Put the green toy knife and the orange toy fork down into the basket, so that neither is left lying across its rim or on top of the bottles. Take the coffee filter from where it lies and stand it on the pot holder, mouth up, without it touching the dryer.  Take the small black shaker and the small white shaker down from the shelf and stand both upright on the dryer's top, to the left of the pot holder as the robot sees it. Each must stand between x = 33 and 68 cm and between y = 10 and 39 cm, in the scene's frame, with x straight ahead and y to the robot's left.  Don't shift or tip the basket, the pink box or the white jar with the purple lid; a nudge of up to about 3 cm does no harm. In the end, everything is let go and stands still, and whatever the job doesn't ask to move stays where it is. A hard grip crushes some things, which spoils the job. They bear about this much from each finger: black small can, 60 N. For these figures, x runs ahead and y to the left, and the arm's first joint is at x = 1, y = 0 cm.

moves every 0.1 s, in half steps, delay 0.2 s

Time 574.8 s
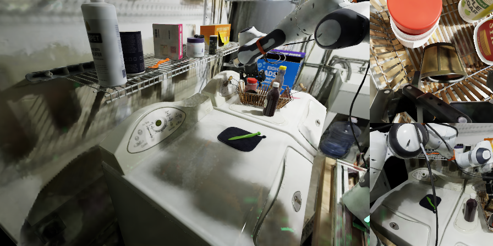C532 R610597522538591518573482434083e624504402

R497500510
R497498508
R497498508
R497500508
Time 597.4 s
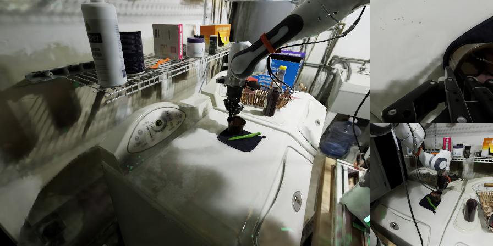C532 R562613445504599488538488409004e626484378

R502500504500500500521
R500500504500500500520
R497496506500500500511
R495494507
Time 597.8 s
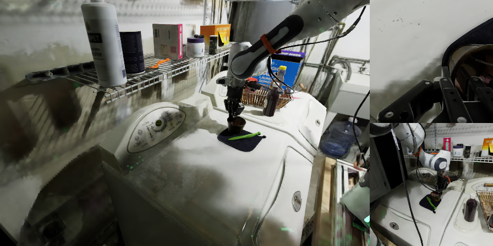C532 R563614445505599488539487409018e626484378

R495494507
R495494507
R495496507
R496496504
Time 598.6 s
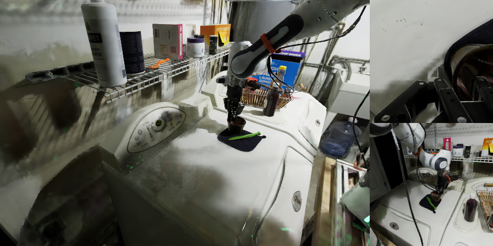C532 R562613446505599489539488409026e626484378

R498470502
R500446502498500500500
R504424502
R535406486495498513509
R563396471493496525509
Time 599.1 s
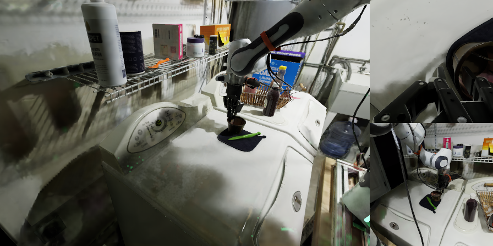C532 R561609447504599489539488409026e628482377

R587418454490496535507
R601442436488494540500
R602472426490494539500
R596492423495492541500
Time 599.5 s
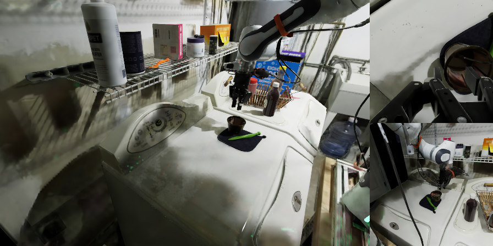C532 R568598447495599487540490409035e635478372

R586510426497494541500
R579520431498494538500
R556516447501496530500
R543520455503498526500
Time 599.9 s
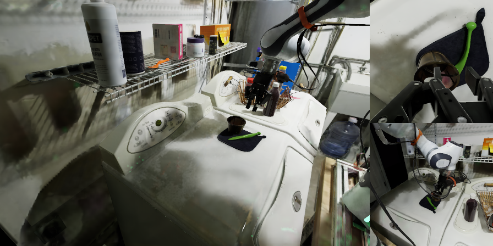C532 R582596439478595480544492411035e645473363

R530520460505498524500
R522518467504498520500
R517520474506498515500
R512518479506500513500
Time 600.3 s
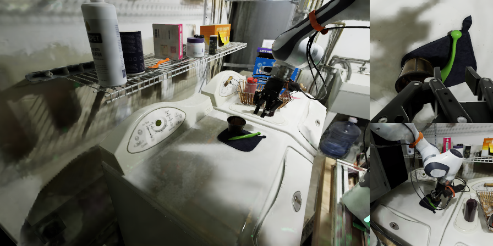C532 R589601433467592478546495411035e649471359

R506518483506500513500
R504516485505500511500
R503516490505500509500
R501518492505500507500
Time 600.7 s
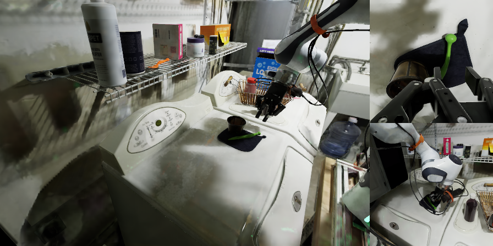C532 R591604430464590478547497412035e650471359

R499520494505500507500
R497522494505500507500
R498518496505500506500
R498514498505502506500
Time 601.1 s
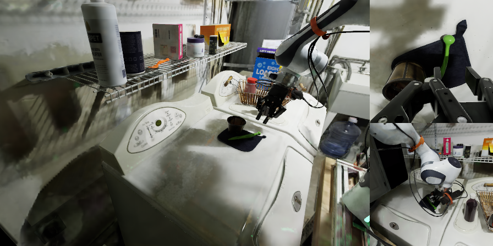C532 R591606429462590478547498412035e650471360

R496510498504502504500
R496508498504500504500
R496506498504500504500
R496506498504500504500
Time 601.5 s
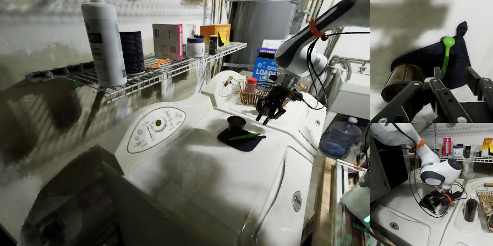C532 R591607429462590478547498412035e649471360

R496506496
R498504496
hold
hold
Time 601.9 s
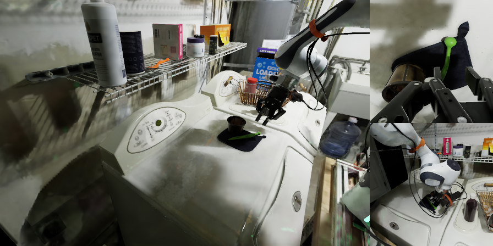C532 R591607429461590479547500412035e649471360

hold
hold
R493520495502500496500
R489538491503500492500
R489542489503500492500
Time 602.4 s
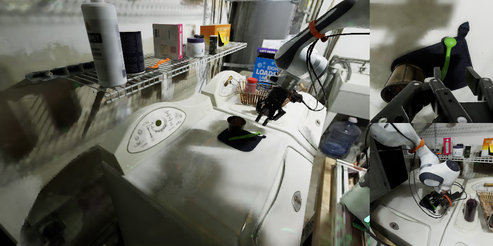C532 R590608429461590480547501412035e649472360

R487548489501500492500
R489544493
R490540497
R492536499
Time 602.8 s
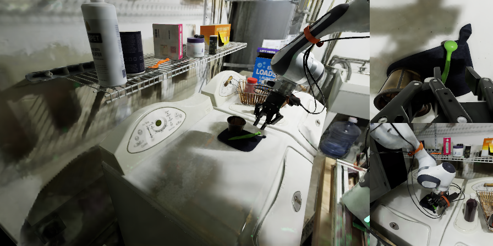C532 R589614427464592481547501412035e646472362

R492526501
R492522503
R490520503
R491520505
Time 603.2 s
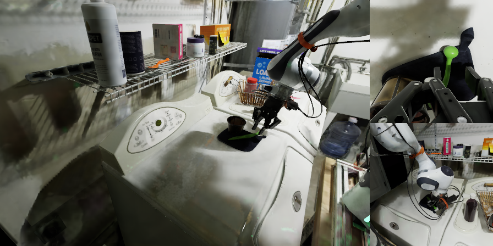C532 R588618426465592481547500412035e644473365

R489522505
R491520505
R491514505
R491508507
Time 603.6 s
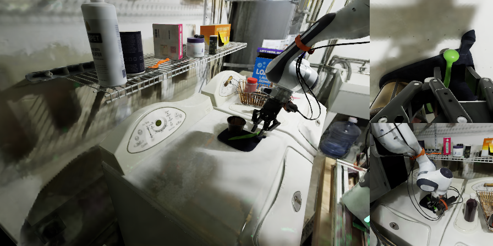C532 R588621426465592481547500412035e642474366

R491504509
R491502509
R491502509500500500465
R491502509500500500465
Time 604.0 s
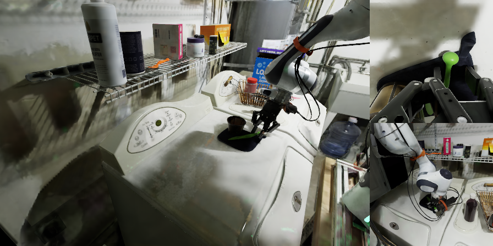C532 R588621426465592481547500412035e642474367

R493502507500500500468
R496502502498500500477
R500502500498500500487
R500500498498500500492
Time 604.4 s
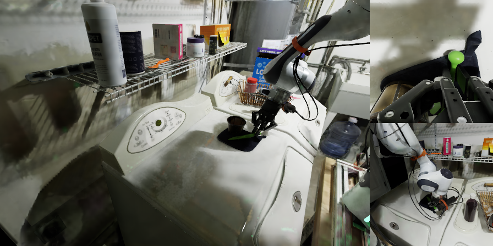C532 R586622427465592482547500412008e641475368

R502500498498500500492
R502500496498500500492
hold
hold
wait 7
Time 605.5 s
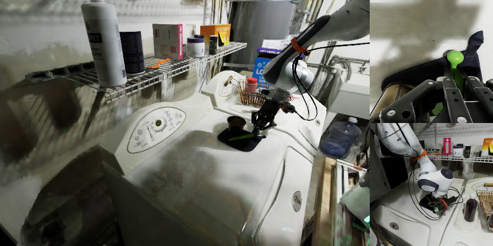C532 R586622427465592481547500412008e641475368

hold
hold
hold
R504484496
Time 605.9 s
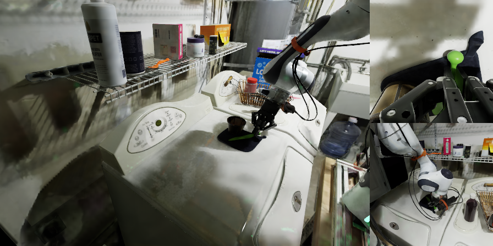C532 R586622426465592481547500412008e641475368

R505466489
R511428473500506496492
R517390456497512494492
R523372453497522492492
R527370453497528490492
R531384474497538488492
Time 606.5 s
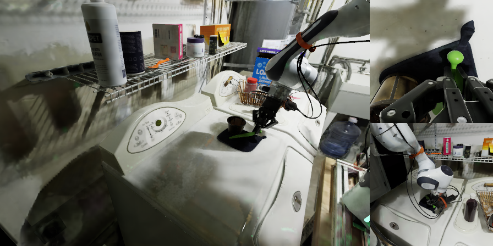C532 R586613423466591479543495410008e646473361

R532398496496544484492
R529418521496548482492
R524432537496550480492
R522446550496550478492
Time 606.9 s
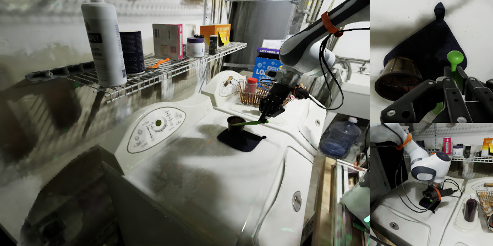C532 R589598422466592482523489403008e654470349

R517452558495550476492
R515458565495550476492
R512462569497552476492
R512468571497552478492
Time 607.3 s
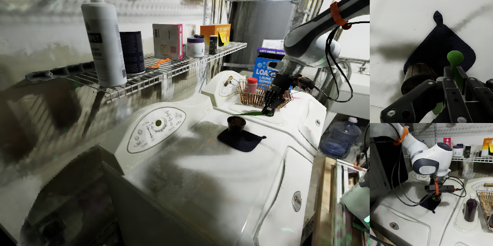C532 R591592429471595486496484401008e656469346

R510472573497552478492
R511476575497552478492
R509476577497552478492
R509478577499552478492
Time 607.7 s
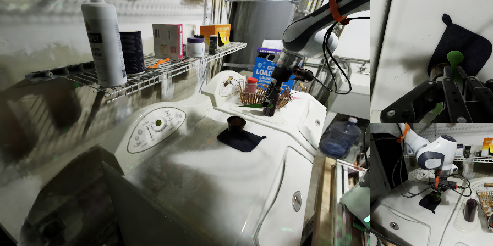C532 R593588437475596491472483406008e654469348

R507478580499552478492
R507478578502552480492
R505476578502552480492
R505476578502552482492
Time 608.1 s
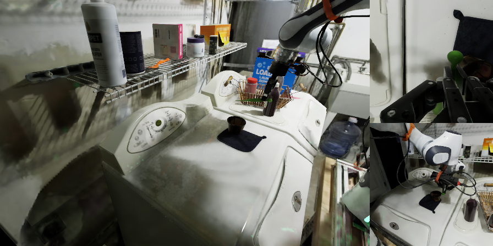C532 R595585447482598495446485417008e652470352

R505476580504554481492
R505476580504554483492
R505478580506554483492
R505480578506554483492
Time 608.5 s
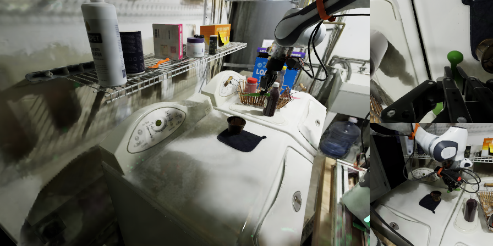C532 R597583457488599498425490435008e650471357

R505480578506554483492
R503482580506554485492
R503484582508552485492
R505488582508554485492
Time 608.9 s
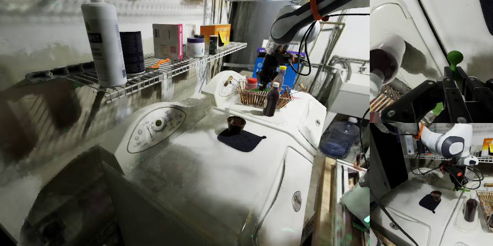C532 R599580468496600502408497461008e648473364

R505490582508554485492
R508496584506554485492
R510498587506554485492
R512504589508554485492
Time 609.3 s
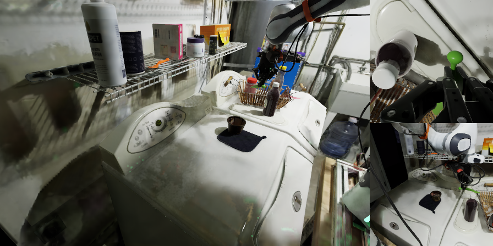C532 R600580477501600505401502485008e646475370

R512508591510554485492
R512512591510554485492
R510514591512554484492
R509520594512552484492
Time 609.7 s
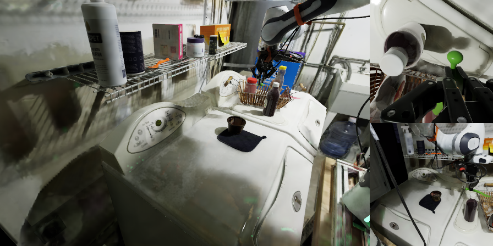C532 R605582489509599505402508516008e643479380

R507526596514552484492
R507534598516546484492
R505542598518542484492
R505550594520536484492
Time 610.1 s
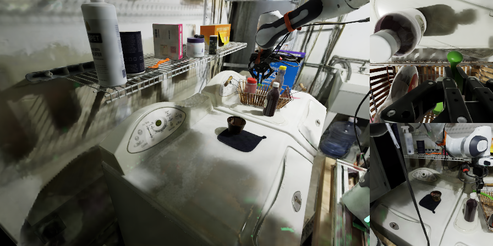C532 R608586500516599506410512542008e639486389

R503556592520530486492
R500558591522526485492
R498562589525522487492
R496566585527520489492
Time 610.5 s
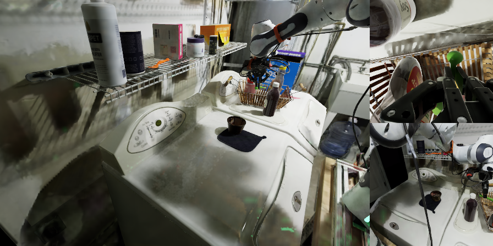C532 R611596510523597508420514558008e635494397

R489546566521512492492
R486544552519508494492
R485540542518504496492
R484534536516504496492
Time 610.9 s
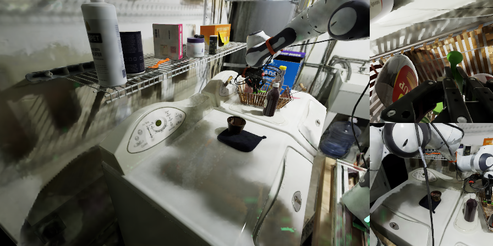C532 R613605517528595511426514566008e632501403

R483532530514500496492
R483528526512498497492
R483524524512498497492
R482518522512498497492
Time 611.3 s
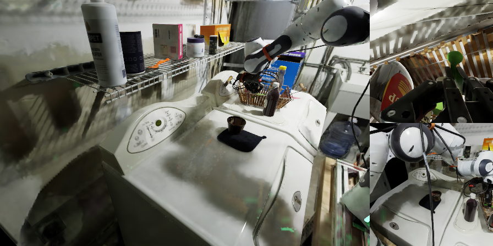C532 R613612519529595513428513568008e631505405

R482512522512498497492
R482510522512496497492
R482510522510496497492
R482510522510496499492
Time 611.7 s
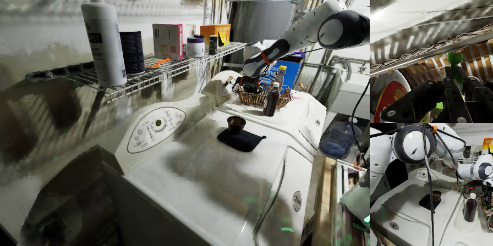C532 R614617519529595513428513568008e630507406

R482510522510498499492
R482504520510498499492
R482500520510498499492
R480496520510496499492
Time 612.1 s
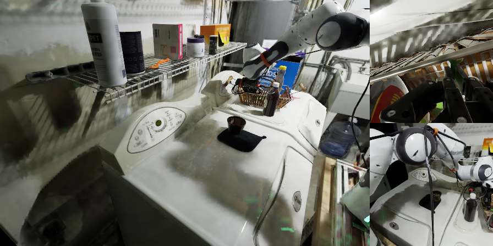C532 R614619520529595513428513568008e629508407

R480494520512496499492
R480492520512496499492
R482492518510496499492
R485494514508498497492
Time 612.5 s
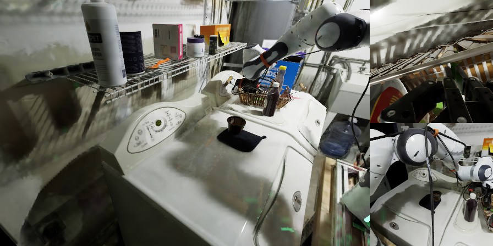C532 R613619520529595513428512568008e629508407

R491498509
R497500506
R500500504
hold
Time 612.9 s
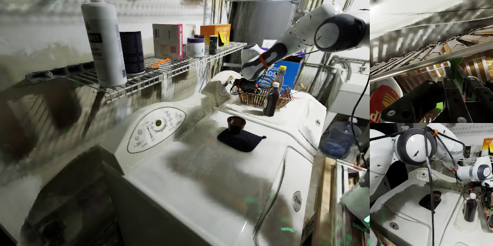C532 R611618522530594517427511568008e628509407

hold
hold
hold
hold
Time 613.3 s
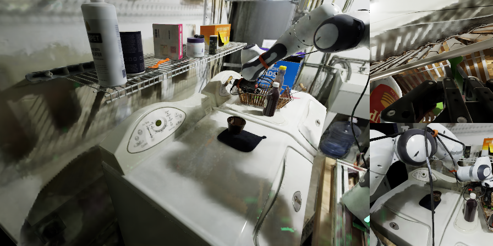C532 R611618522530594518428510568008e628509407

R500500498500500502516
R500500498500500502516
R500500498498500502516
R500500498498500500507
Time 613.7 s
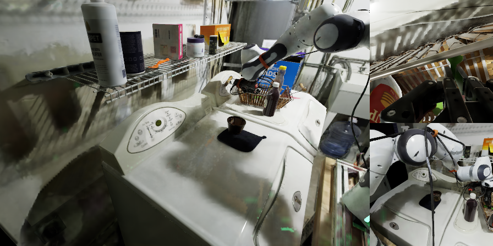C532 R611618522530594518427510568016e628509407

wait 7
R498486496
R495470494
R493444493
R493422489
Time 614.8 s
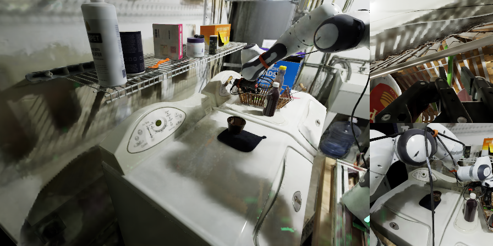C532 R611618523530594518428510568023e628508407

R486388481496492502500
R479364476494486505500
R470366469491476509536
R461380462489468513536
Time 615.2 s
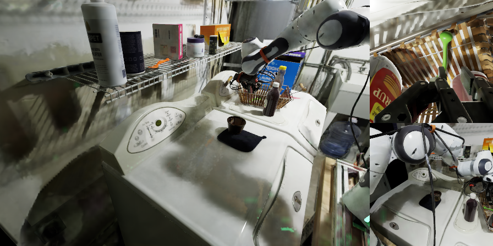C532 R610608524530594519427510567023e629506405

R455400461488460516534
R455416457488456517525
R455426455490452517516
R454428453490448519507
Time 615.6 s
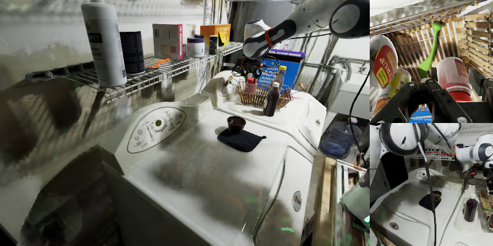C532 R603589523522595521417507555048e632498400

R452430453492446519500
R451430455496446519500
R451430455500446518500
R449432458502446520500
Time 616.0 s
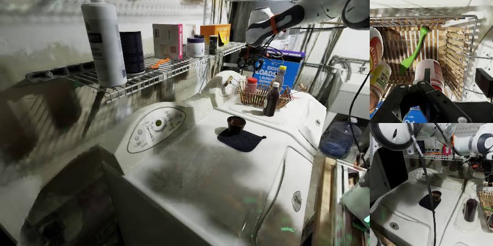C532 R595578520508597521405501532059e635493396

R449434460504446520500
R451434463506446519500
R452436465510448519500
R452436465512448519500
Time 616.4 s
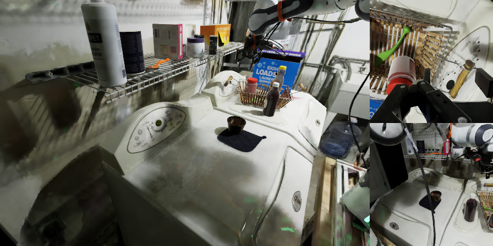C532 R585566516492597521400491501059e638488392

R452436465514448519500
R452436465516448518500
R454434467520450518500
R454434469522450518500
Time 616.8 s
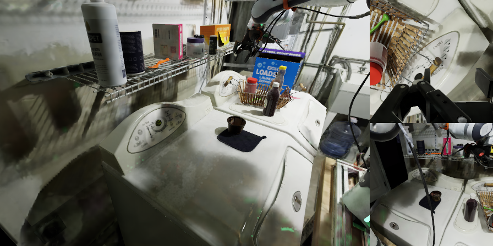C532 R576556513477595522405483474059e641485389

R456436469522452518500
R456436469524452515500
R456436469526454515500
R456436471528454515500
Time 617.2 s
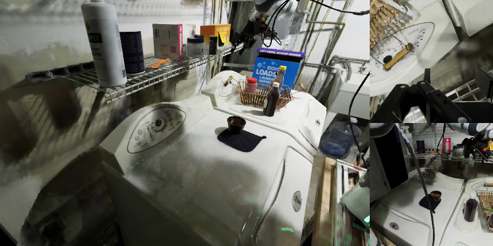C532 R568545510463590523417479449059e642483386

R454436471530456517500
R457438473532458516500
R457440475534460514500
R455440477534460514500
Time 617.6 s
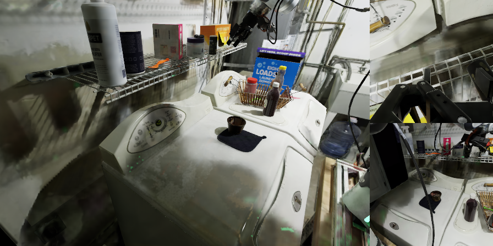C532 R558534507449583524434480428059e643481383

R460448480532466512500
R462456484531470510500
R467464492529476511500
R467468494527478509500
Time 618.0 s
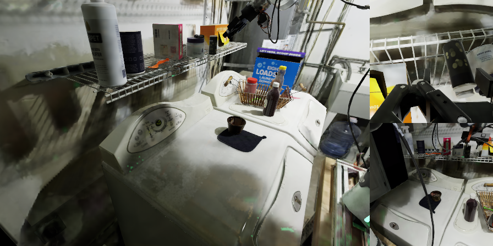C532 R550525504439575524451488414059e643480382

R473476497523482507500
R476478501521486508500
R486484504515492506500
R495490507509496505500
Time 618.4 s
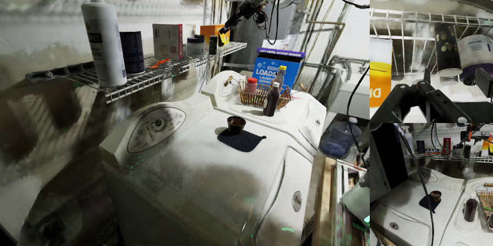C532 R544521503434571525462497408059e643480381

R501496508506500503500
R503498508504502504500
R503498508
R503498508
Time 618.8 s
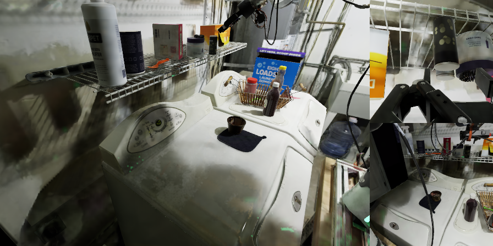C532 R544520503433570525464499407059e643480381

R503500506
R502504502
R502506500
R502508498
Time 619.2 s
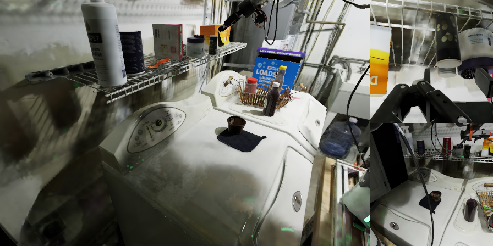C532 R544519504432568526463499407059e643480381

R502504498
R502502498
hold
hold
